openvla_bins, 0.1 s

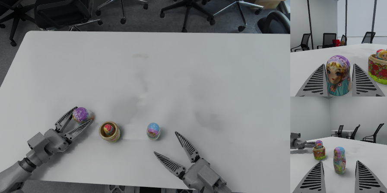R 82 177 642, -64 -53 55, 74 -61 27, 99. L -270 83 748, 63 -66 41, 78 55 -30, 84. Camera 745, -3 -44 -90

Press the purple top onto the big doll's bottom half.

128 128 128 128 128 128 213 128 128 128 128 128 127 151
